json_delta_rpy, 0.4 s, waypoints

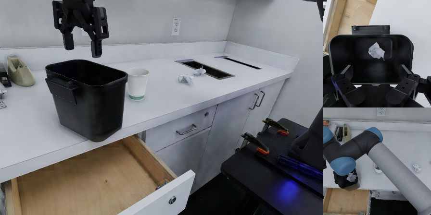R 483 591 211, -1 0 -100, 94 33 -1, 85. Camera 30 754 329, 62 -61 -49, -66 -75 11

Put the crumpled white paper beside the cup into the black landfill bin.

{"arm": {"position": {"x": 80.6, "y": -131.9, "z": -29.1}, "rotation": {"roll": 0.0, "pitch": 0.0, "yaw": -19.9}}}
